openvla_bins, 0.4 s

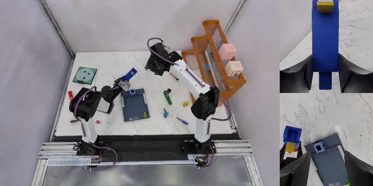R 71 -138 926, -15 -13 98, 90 39 18, 56. L -95 -93 1019, 59 -72 36, 69 68 23, 38. Camera 953, -1 -50 -87

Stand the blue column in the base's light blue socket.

93 133 149 104 109 147 165 128 128 128 128 128 128 0
